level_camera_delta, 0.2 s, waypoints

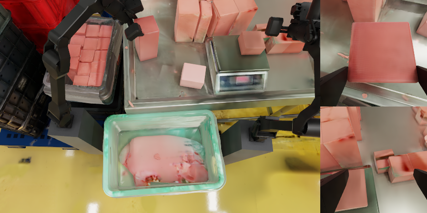R 484 646 568, 7 64 76, 100 0 -9, 86. L -81 717 621, 51 84 19, 34 1 -94, 86. Camera 916, 1 94 35, 100 -1 0

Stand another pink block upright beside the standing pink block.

R500500500500500500500 L486481496500498500501
